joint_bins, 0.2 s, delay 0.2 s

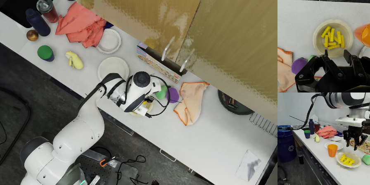R joints -9 10 -12 -118 2 127 -13, 534 -205 115, -2 0 -100, 17 99 -1, 49. Camera 295 -286 1460, 19 7 -98, 36 -93 0

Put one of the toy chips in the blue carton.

126 135 129 124 130 139 129 79
